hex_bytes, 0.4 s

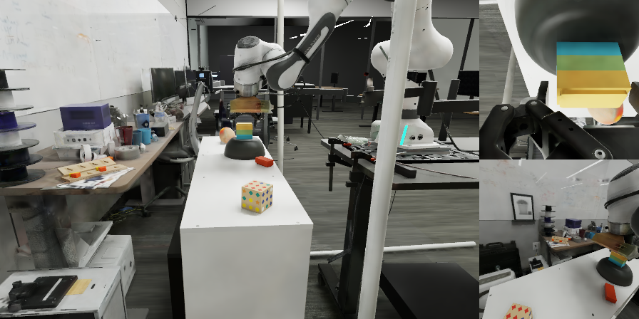R 21 202 1104, -1 86 51, -100 0 -3, 81. Camera 321, 0 30 96, 100 -1 0

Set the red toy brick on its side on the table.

8847CD6DA89786C54700D
